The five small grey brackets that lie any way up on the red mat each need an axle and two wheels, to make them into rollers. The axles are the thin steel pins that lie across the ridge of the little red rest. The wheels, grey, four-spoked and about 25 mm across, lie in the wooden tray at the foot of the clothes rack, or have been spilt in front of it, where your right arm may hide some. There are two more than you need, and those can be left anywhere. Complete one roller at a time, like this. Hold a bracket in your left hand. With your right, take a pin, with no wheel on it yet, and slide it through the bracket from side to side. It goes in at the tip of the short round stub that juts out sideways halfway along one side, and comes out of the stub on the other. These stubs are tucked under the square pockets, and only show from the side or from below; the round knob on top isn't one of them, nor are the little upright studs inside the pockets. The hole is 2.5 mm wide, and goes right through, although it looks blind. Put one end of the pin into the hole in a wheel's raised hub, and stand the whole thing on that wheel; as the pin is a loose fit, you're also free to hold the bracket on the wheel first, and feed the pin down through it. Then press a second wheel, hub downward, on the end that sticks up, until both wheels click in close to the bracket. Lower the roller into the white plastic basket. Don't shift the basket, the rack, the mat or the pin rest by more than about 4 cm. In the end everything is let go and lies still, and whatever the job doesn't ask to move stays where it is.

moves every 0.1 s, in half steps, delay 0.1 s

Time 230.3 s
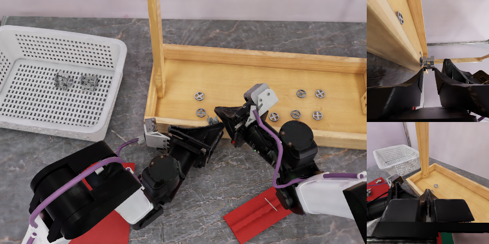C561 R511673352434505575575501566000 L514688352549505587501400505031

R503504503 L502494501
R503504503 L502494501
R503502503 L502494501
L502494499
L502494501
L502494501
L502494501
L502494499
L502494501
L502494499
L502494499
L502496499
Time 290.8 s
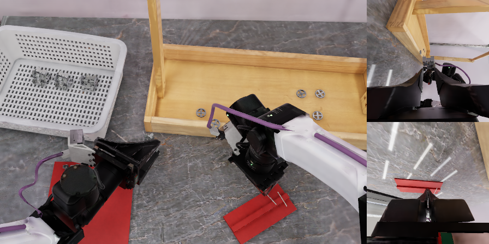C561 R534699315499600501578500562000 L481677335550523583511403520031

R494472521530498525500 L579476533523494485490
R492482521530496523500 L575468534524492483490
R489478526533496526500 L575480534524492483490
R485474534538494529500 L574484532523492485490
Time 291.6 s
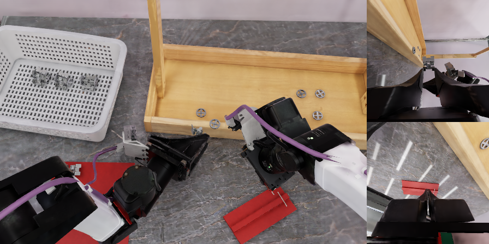C561 R533690319477594526579502562000 L505679342552508585503400507031

R477456549553494539500 L541524561506496498490
R474452553555494540500 L523520543
R472450554555494540500 L509516524
R471446557558494541500 L497510511
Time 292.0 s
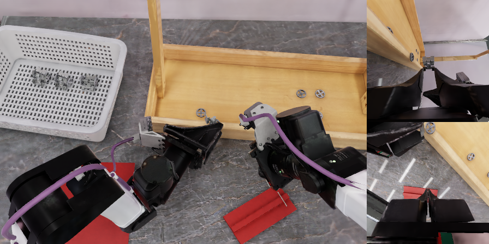C561 R532685323461580545579503562000 L512682349551505586501400505031

R471442557558494541500 L496506507
R471436557560494541500 L496506507
R471430557560494543500 L496506507
R471426557562494542500 L496506507
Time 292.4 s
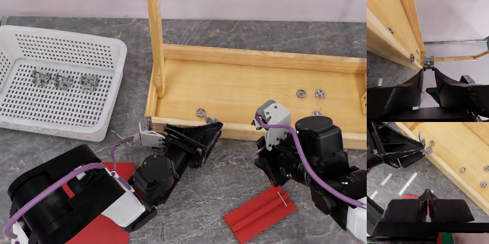C561 R530681327450565558578503563000 L512682349551504586501400505031

R472424554563496544500 L498506507
R473418552563496544500 L501502504
R475412551565496545500
R475414551565496545500
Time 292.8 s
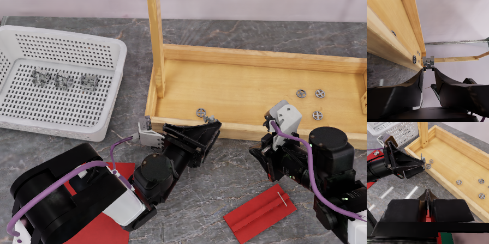C561 R527675333440538570577504564000 L511683350550505587502400504031

R475422549562496542500
R480430537551498533500
R482430530545498524500
R485432525536500517500
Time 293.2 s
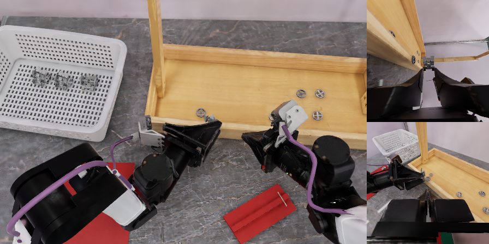C561 R525673338436519574576505565000 L511683350550504587501400504031

R485450519528498511500
R487466518521500508500
R485468521519500507500
R483466522519500507500
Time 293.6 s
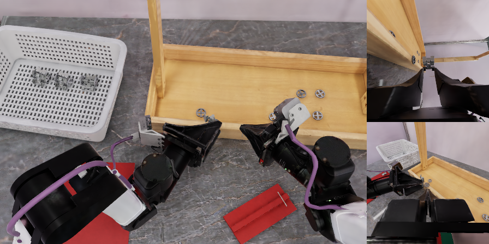C561 R524671340435512575576504565000 L511683350550504587501400504031

R481460522521500506500
R485456519521500506500
R487456514520500505500
R493458510518500505500
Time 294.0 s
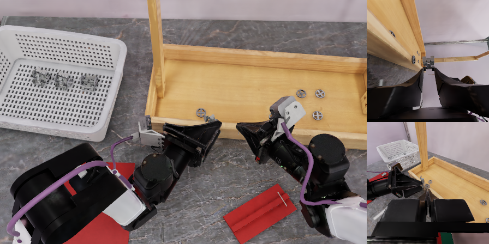C561 R522672342434511575575504566000 L511683350550504587501400504031

R492460509518502505500
R492460509518502503500
R492462509516502504500
R496466509514502504500
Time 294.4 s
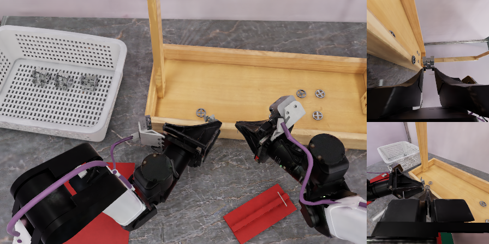C561 R522670342434509575575503566000 L511683350550504587501400504031

R500472508511502503500
R502480506509502502500
R503490503
R502496501
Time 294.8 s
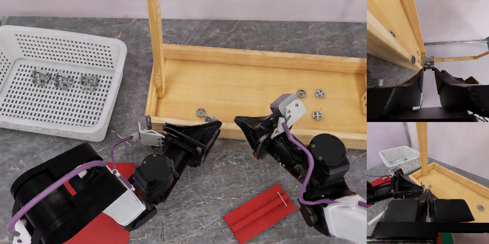C561 R521667343434504575575501566000 L511683350550504587501400504031

hold
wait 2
L504506505
L509512510500498500490
L512516513
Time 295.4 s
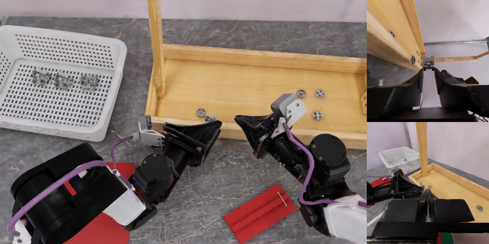C561 R521666343435504575576501566000 L512683350550504587501400504031

L507514510
L502514508
L502512508
L504512507500496500490
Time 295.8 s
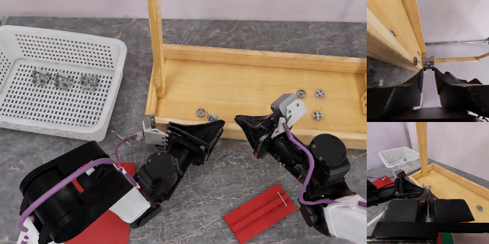C561 R521666343435504575576501566000 L513685352550504587502400504031

L500514506
L497512503
L495508504
L497504503
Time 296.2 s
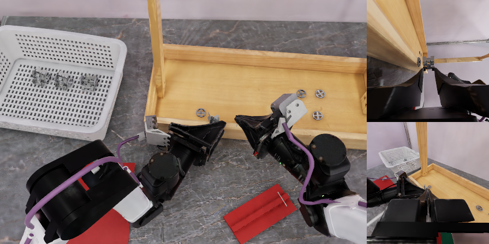C561 R521666343435504575576500566000 L514687352550505586502400505031

L497498503
L495494504
L495494504
L495496504
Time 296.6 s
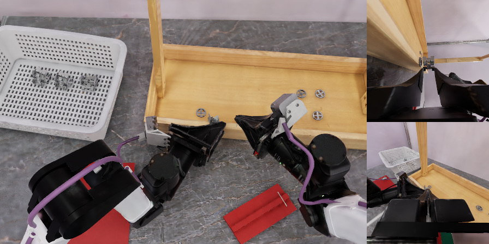C561 R521666343435504575576500566000 L514688352550505587502400505031

L497498503
L497498503
L496500501
hold
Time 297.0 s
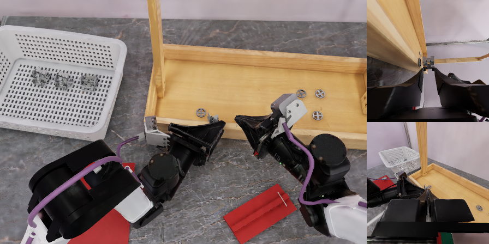C561 R521667343435504575576500566000 L514687353549504587501400504031

hold
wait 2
R484500517
R468498532
R470500534
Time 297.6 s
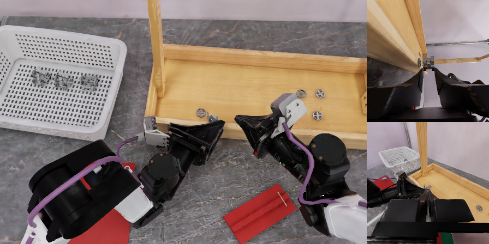C561 R521666344434503575576500566000 L514687353549504587501400504031

R464512533
R469522530
R468520532
R471522527
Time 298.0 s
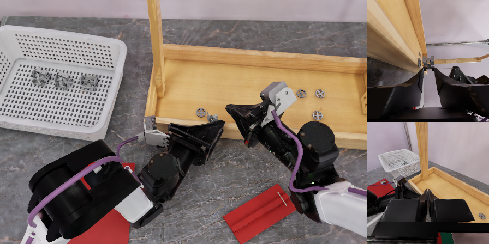C561 R516664349434502575575500566000 L514687353548504587501400504031

R477526521
R480528516
R483524513
R486520510
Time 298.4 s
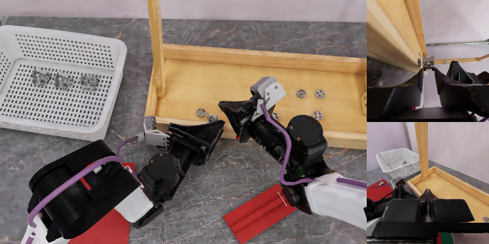C561 R513667352434505575575501566000 L514687353548504587501400504031

R488516508
R486518508
R486516508
R487510506
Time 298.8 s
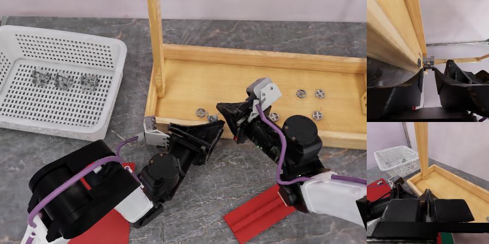C561 R512670353434506575575501566000 L514687353548504587501400504031

R491502505
R491496505505500503500
R491498505
R491500505
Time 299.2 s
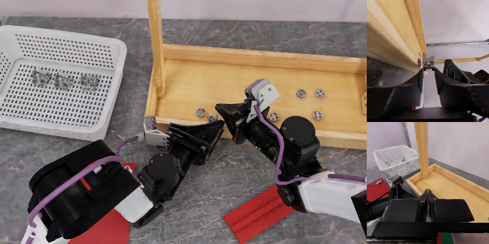C561 R512671353434506575575501566000 L514687353548504587501400504031

R493500504
R496500501
R499498502
hold
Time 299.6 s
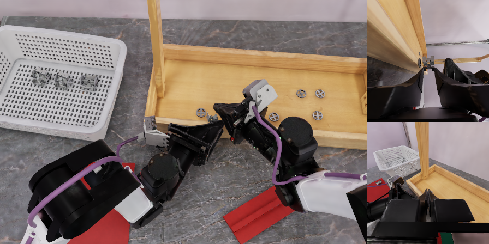C561 R511671353434505575575501566000 L513687353548504587501400504031

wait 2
R499504498
R499504498
R499506498
R499508496
R499508496
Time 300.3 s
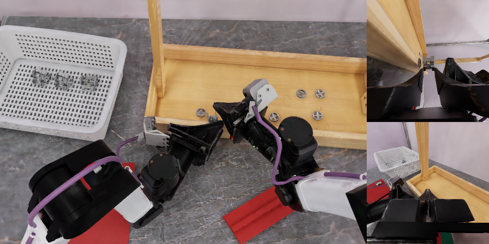C561 R511670353434504575575500566000 L513687353548504587501400504031

R501506496
R501504498
R501502498
R501504498
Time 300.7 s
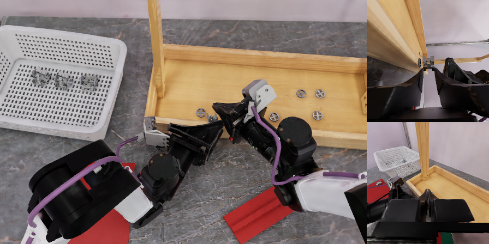C561 R510671353434504575575500566000 L513687353548504587501400504031

R501504498
R501504498
R501504498
R501504498
R501504498
R501504498
R501504498
R501504498
R501504498
R503504497
R501504498
R501504498
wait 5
R502500499
R506502498499502498500
R506502498
R504500499
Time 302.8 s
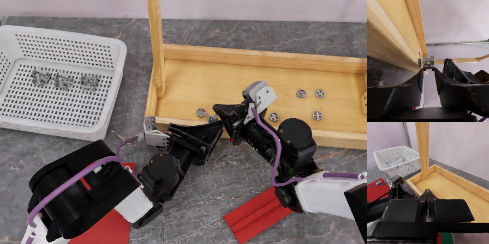C561 R511672353434504575575501566000 L513687353548504587502400504031

R504500501
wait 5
R502502499
R502504499498500499500
R502508499
R501510498
R501510498
R501510498
R502508499
R500508500
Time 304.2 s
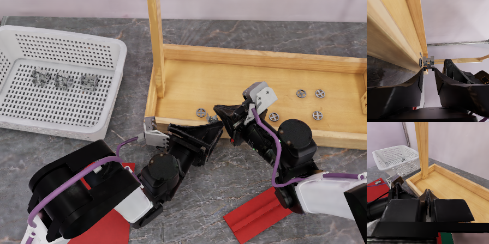C561 R511672353435505576576501565000 L513688353548505587502400505031

R499508498
R498508499
R499508498
R499508498
R499508498
R498508499
R498508499
R500508500
R500506500
R500506500
R500506500
R500506500
R500506500
R500506500
R500506500
R500506500
R500506500
R500506500
R500504500
R499504498 L501496502
L501496502
R500494500 L501496502
R501486502502500501500 L502496499
R498486501 L500496500
R499486502 L500496500
R498486501 L501496502
R501486502 L500496500
R500490500500500500500 L500496500
R500494500 L500496500
R500496500 L500496500
R500494500 L500496500
R500494500 L500496500
R500494500 L500496500
R500494500
R500494500
R499494498
R500494500
R500496500
hold
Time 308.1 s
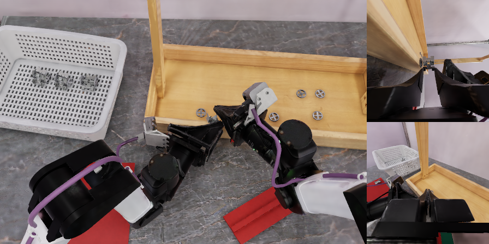C561 R511672353435505576576500565000 L513688353549505587502400505031

hold
hold
R500492500
R501486502502500501500
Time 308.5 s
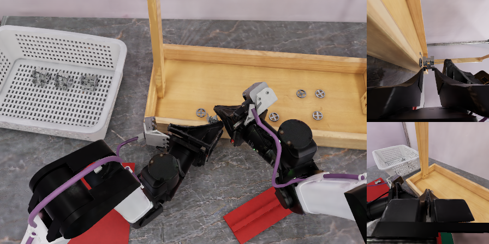C561 R511672352435505576576500565000 L513688353549505587502400505031

R501486502
R499488502
R497490503
R497490503
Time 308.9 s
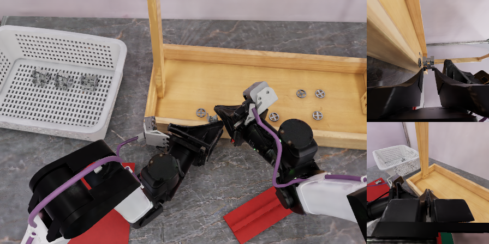C561 R511672352435505576576500565000 L513687353549504587501400504031

R499494502
R501498502501500502500
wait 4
R498492501502500501500
R500486500505500503500
R500486500
R501486502
R500486500
R500486500
R500490500
R501494498502500501500
R501494498
R501494498
R499494498
R499494498
R501494498
R502494499
R502494499
R499494498
R499494498
R499494498
R502494499
R500496500
R500496500
R500496500
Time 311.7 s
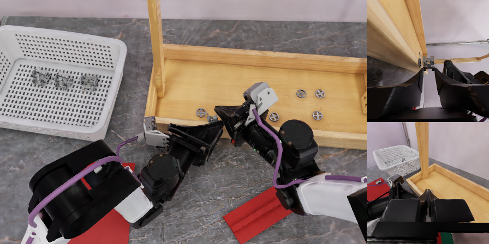C561 R511672352435505576576500565000 L513687353549504587501400504031

R499496502
R499496502
R499496502
R499496502
R499496502
R499496502
R501496502
R501496502
R499496502
R499496502
R499496502
R497496505
R496498507
R496498507
R496498507
R496498507
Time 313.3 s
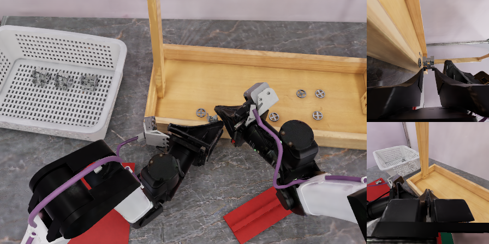C561 R511671352435505576576500565000 L513687353549504587501400504031

R496500507
R498500507
R498500507
R499500504
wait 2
